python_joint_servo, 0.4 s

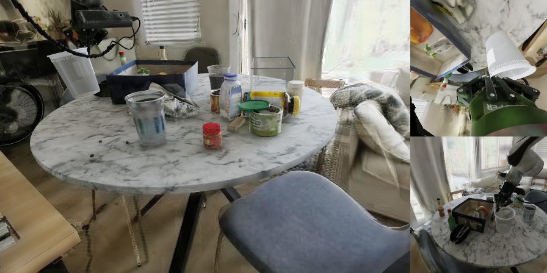R joints 53 -13 -51 -145 36 134 -110, 449 123 209, 3 57 -82, -100 8 2, 6. Camera 88 -654 272, 69 57 -46, 62 -79 -6
arm.servo_j([0.918, -0.224, -0.883, -2.523, 0.628, 2.336, -1.913])
arm.gripper.move(0.006)

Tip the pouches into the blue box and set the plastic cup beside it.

arm.servo_j([0.963, 0.086, -1.029, -2.461, 1.030, 2.121, -2.255])
arm.gripper.move(0.000)
